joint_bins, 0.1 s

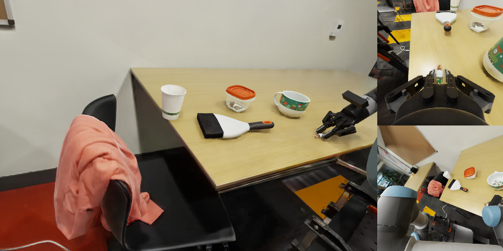R joints -254 -49 96 -102 -61 -146, 381 -415 24, 33 62 -71, 88 -47 0, 27. Camera 191 536 421, 60 -61 -51, -63 -76 16

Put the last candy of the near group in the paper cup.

128 128 128 128 128 128 1
